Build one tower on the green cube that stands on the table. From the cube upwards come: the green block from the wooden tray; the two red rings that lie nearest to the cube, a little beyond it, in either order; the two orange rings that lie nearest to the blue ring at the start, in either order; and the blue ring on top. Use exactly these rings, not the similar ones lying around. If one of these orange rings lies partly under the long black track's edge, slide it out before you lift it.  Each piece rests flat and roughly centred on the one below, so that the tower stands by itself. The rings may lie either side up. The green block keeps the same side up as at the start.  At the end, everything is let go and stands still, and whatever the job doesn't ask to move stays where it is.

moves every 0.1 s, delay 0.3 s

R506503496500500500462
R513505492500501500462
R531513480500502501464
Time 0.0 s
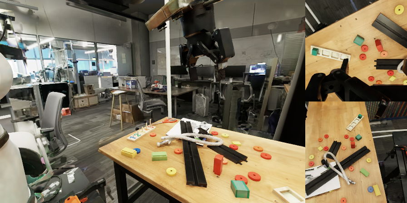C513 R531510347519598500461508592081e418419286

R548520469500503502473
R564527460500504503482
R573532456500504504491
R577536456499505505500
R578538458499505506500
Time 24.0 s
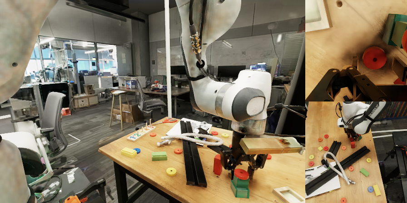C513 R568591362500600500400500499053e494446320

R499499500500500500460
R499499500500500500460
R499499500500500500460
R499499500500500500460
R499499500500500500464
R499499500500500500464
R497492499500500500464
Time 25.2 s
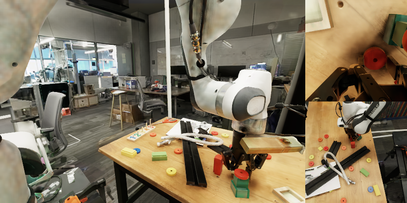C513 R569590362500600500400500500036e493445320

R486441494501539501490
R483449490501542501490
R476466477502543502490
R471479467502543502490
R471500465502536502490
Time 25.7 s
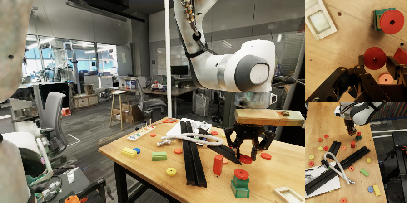C513 R570570362501600499405502532036e484436318

R473515469502529502490
R480521482502518500490
R487522493502510500490
R492518500502505500490
R497516503502503500490
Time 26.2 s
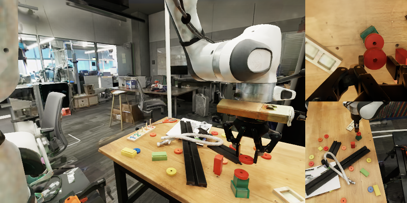C513 R564566351500600498429501571036e477430315

R499512504502502500490
R500509503
R501506503
R501504503
R501504503
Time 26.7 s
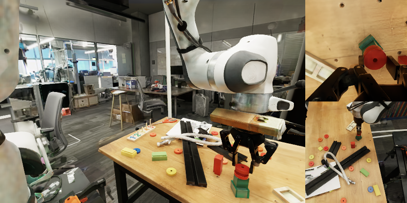C513 R561571349499600498433501575036e478430315

R501504502
R500503501
R500502501
hold
hold
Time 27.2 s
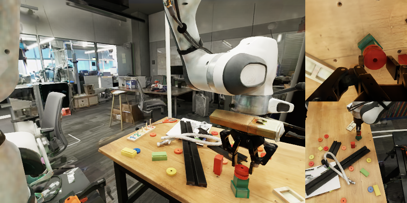C513 R561572350499600500435500576036e478431316

hold
hold
hold
hold
R500499500500500500526
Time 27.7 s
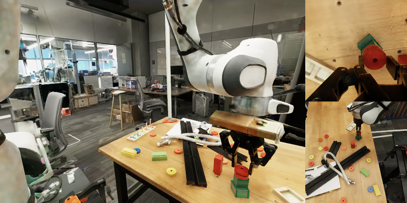C513 R561573350499600500434500575036e479431316

R500498500500500500526
R500498500500500500526
R500498500500500500519
R500491500500500500511
R500483500
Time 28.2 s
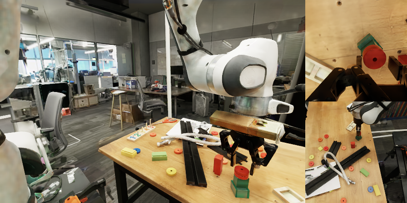C513 R561573350499600500434500575046e479431316

R497471505500502500500
R492461509500503500500
R477463528500510501500
R464469544499517501500
R452480559499524502488
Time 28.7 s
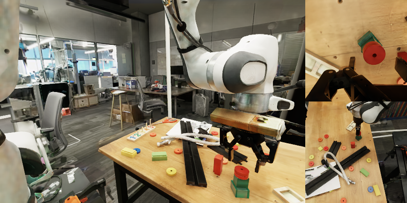C513 R562569351500600501434500575061e477430316

R445490565499529502488
R443496565498533502490
R445498563498536501500
R448500561497536501500
R450502560497536501500
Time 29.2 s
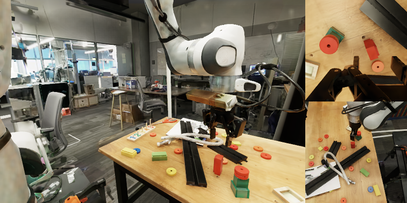C513 R552561369501600502450498587050e469427318

R456515556497533500500
R463528553497530500500
R477542539497523500500
R489552528497518500500
R500547515497511500500
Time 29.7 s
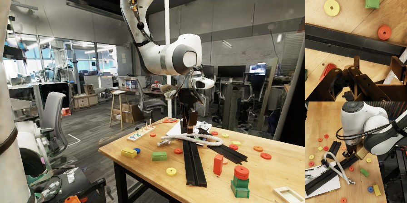C513 R529562397500600503495497600049e464427327

R506538507498507499500
R508523504498504499500
R507511503499503499500
R506503502
R505501501
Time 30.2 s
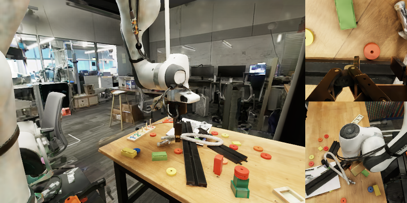C513 R522575406499600501511499599049e467434336

R505501500
R504502500
R504502499
R503502499
R501502500
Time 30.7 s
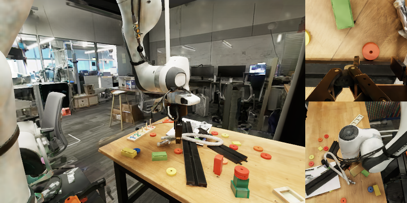C513 R523578407499600501513499599049e468435338

hold
R498501501
R498500501
hold
hold
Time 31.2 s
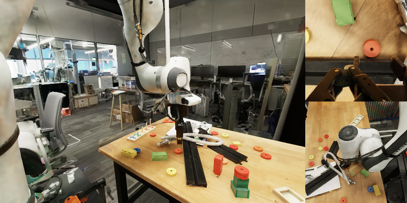C513 R525578406500600501514499599049e469436338

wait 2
R499507499502499500500
R498514500505499499500
R499521500507499499500
R499527500507499499500
R498528499506499499500
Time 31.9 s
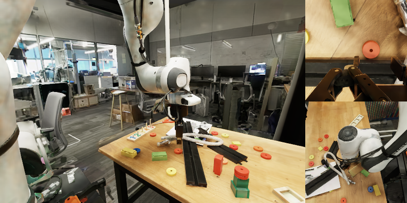C513 R524579407500600501514499599049e469436338

R498527499504499499500
R498521500504499499500
R498516500503499500500
R499509501
R500504501
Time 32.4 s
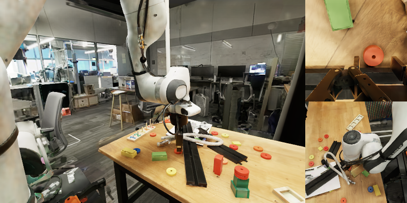C513 R524588407501600505514495599049e473440340

R501501502503499499500
R501500502503499499500
R501500502
hold
hold
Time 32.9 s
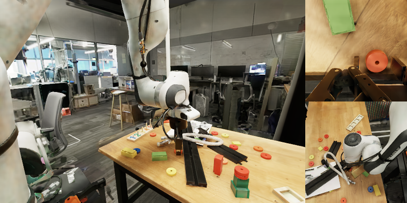C513 R524591406501600506514494599049e474442342

R498501498
R498500498
R499499499
hold
hold
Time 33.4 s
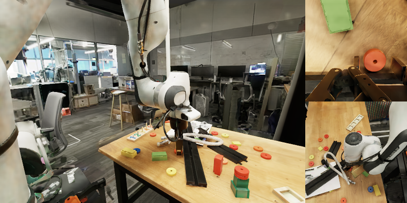C513 R524591407501600508513492599049e474442342

hold
R499498500500500500460
R499497500500500500460
R500497500500500500460
R500497500500500500462
R500497499500500500465
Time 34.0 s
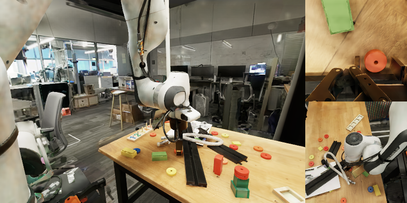C513 R524591407501600508513492599042e474442342

R500497499500500500465
R494494499500500500465
R487492498
R487472497
R490452495
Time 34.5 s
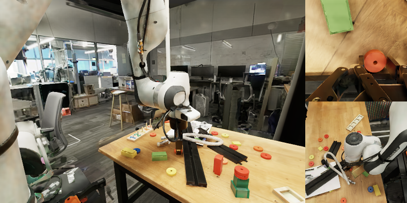C513 R524591407501600508513492599035e474441341

R499432486498502500490
R507418476497503501490
R521426456496503501490
R532440439496503501490
R541465425496503501490
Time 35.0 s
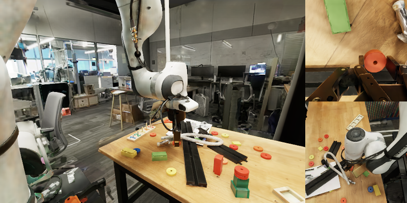C513 R522579407502600509512491599035e469435336

R546485418496503502490
R548498418496503502490
R548503421496502502490
R548504424496502502490
R548503427496502502490
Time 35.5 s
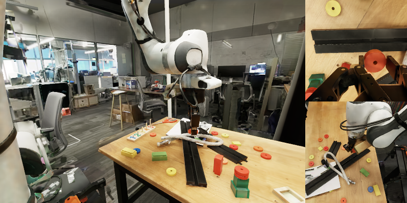C513 R537559386502600505516494598035e463425321

R544509435497502502490
R542516444497501502490
R531524464498500502490
R522531481
R515531495
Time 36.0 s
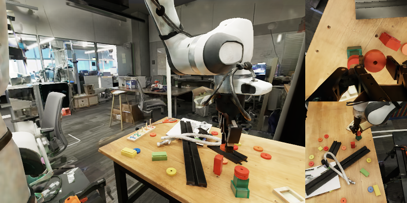C513 R554560357502600502520498598035e467425315

R513528501
R512520503
R512513503
R511508503
R511506503
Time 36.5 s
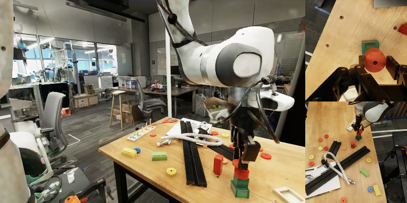C513 R558568349500600501520499598035e473428316

R510506503
R509506502
R507506501
R504504499
R502502499
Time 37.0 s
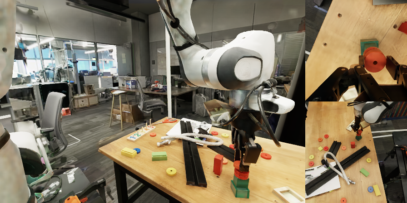C513 R559569350500600501519499598035e474429317

hold
R499498499
R498498499
R498498499
R498498499
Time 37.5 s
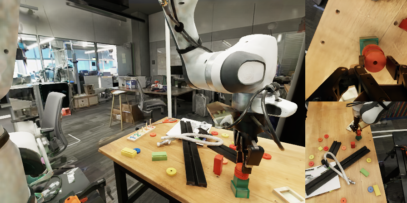C513 R561571350500600501520499598035e476430318

R498498499
R498498499
R498498499
R498498499
R498498499499500500526
R498497499499500500526
R498497499499500500526
R498497499499500500519
R498490499499500500511
R497483499
R492472506
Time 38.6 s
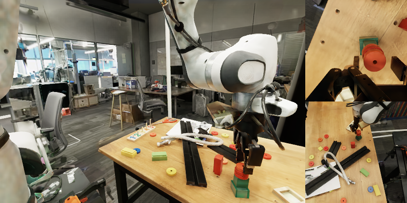C513 R561570350500600501519499598054e476430318

R488463512
R475467532
R463475550
R453487564499503501500
R448496570499503501500
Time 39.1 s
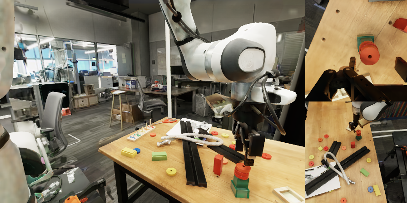C513 R560563352501600501518499598061e472428316

R448501570499503501500
R451503568499504501500
R454502567499504501500
R456502567499504501500
R458502569498504500500
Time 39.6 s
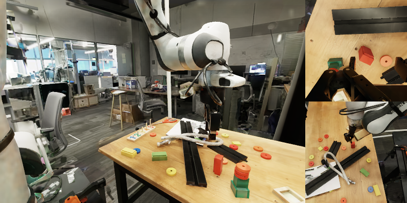C513 R543558378500600501519499598061e464425319

R460504572498504500500
R461506575498504501500
R461509576498504501500
R462510577498504501500
R463511578498504501500
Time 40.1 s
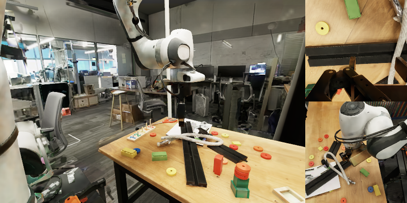C513 R524556403501600502521498598061e460426326

R463514578497504501500
R463518579497504501500
R467534573497503501500
R470549568498503500500
R482560550498503500500
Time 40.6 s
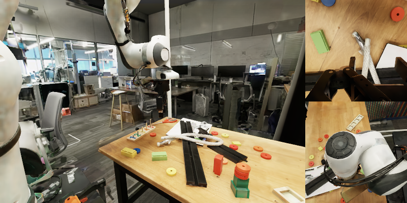C513 R506556430500600502523498597061e459431337

R491566536498503500500
R500556524499503500500
R505544517
R507527513
R506515511
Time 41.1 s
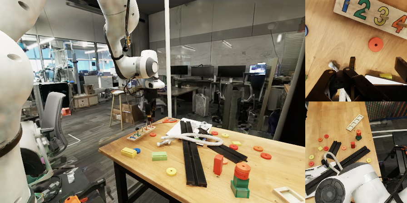C513 R494569448499600500523500597061e460442351

R506509510
R505508508
R504509507
R503510505
R502509504
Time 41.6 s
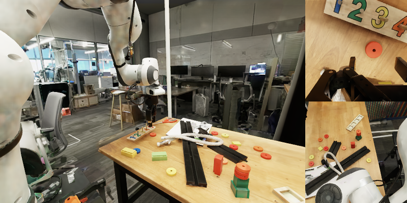C513 R495576450499600500524500597061e462447355

R501506503
R500502502
hold
R500497500
R500497499
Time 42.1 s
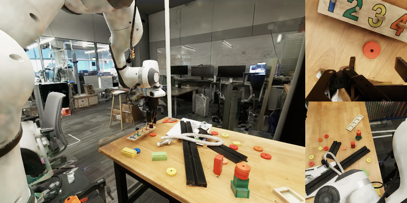C513 R496579451500600500526500597061e462449357

R500498498
R499498498
R499498498
R499498498
R499499498
R499499498
R499507498
R500515498
R500527498
R500538499
R500538500
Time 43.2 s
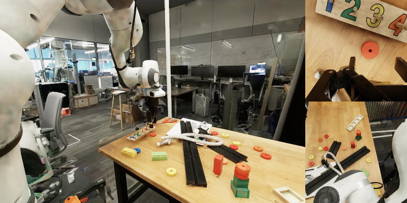C513 R496579452500600500526500597061e462450358

R500533501
R501521503
R502511504
R502505505
R502504506
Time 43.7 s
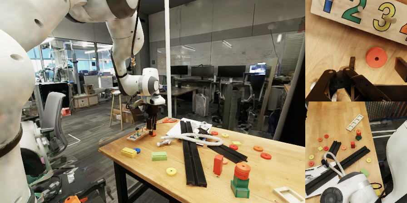C513 R495589450500600500526500597061e463454360

R502504505
R502504504
R502505504
R501505503
R501504502
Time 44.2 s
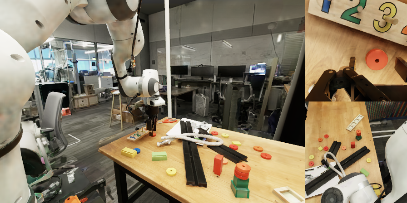C513 R496590451500600500526500597061e463455361

hold
hold
hold
R500498499
R499498499
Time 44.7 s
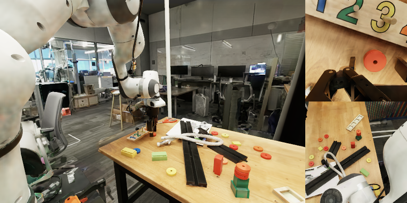C513 R496591452500600500526500597061e464456361

R499498498
R499499498
R499499498
R499499498
R499499498
R499498498500500500460
R499497498500500500460
R499497498500500500460
R499497498500500500460
R499497498500500500460
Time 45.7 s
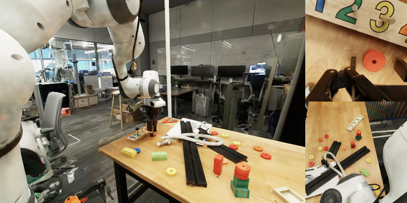C513 R496591452500600500526500597058e464457362

R499498498500500500464
R498490496500500500464
R498483493500500500464
R498461492499499500490
R499442491499498500490
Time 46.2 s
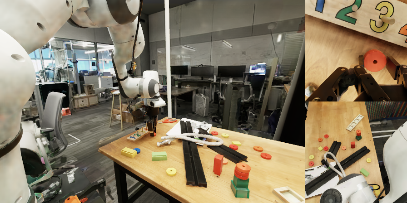C513 R496591452500600500526500597035e463456361

R504426482499495501490
R509417473499493501490
R520428453499490501490
R529442438499488502490
R536467425499487503490
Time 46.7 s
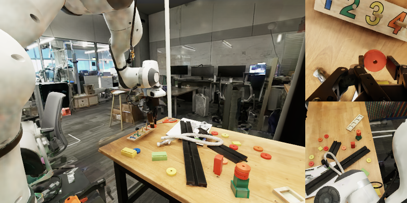C513 R497579452501600501525499597035e462450357

R538485419500486503490
R538496418500485503490
R537500421502484503490
R537499425502484503490
R538498427503484502490
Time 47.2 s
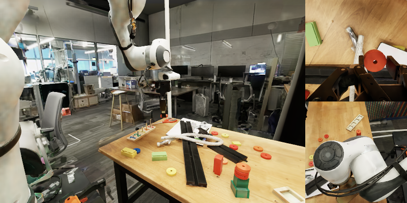C513 R512558430502600498512502599035e461433340

R539496429503484502490
R540496430504484502490
R540496430504484501490
R542496431504484501490
R542497431504485501490
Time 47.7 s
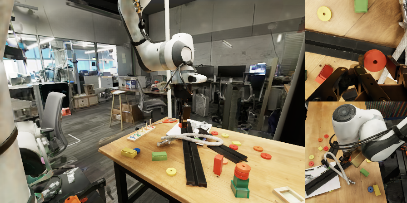C513 R529558400501600497494503600035e464427327

R543497433504485501490
R544498434504486500490
R544499435503487500490
R539507444503490500490
R535515453503491500490
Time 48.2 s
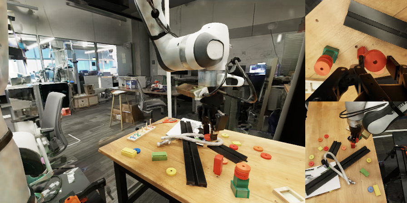C513 R546558371499600497477503597035e466425318

R524522473504494499490
R517529489503495499490
R510528501503497500490
R507524506503497500490
R508516507503498500490
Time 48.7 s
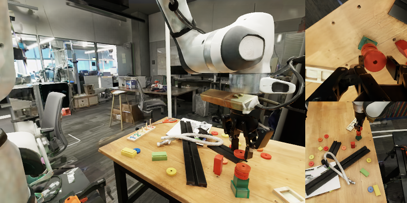C513 R558560349499600498468502595035e470426313

R508509507503498499490
R508505508503498499490
R508503508503498499490
R508504507503498499490
R508504507503498499490
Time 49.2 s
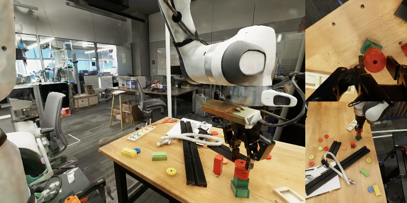C513 R559566348499600498467502594035e474428314

R507504506
R506503504
R505502502
R504501501
R502500500
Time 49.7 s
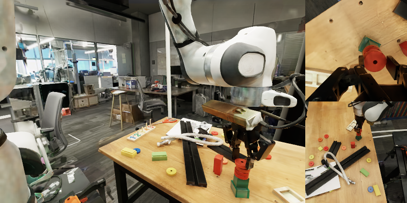C513 R560567349500600500466500594035e474428315

hold
hold
hold
hold
R499499500500500500526
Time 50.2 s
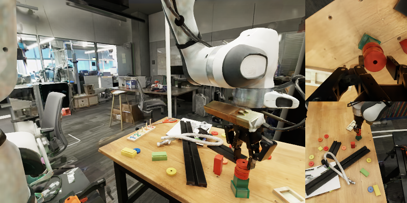C513 R561568350500600500465500594035e475429315

R499498499500500500526
R499498499500500500526
R499498499500500500519
R499491499500500500511
R499483499
R493470503
